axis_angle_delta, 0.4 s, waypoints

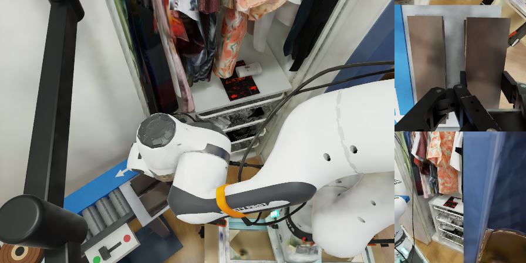R 395 -66 218, 0 0 -100, -60 80 0, 45. Camera 322 146 968, 1 -45 -89, -100 -2 0

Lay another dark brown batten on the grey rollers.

position: -0.1 0.1 -0.1; rotation: 0.55 -0.19 0.81 0.5; gripper: 0.5
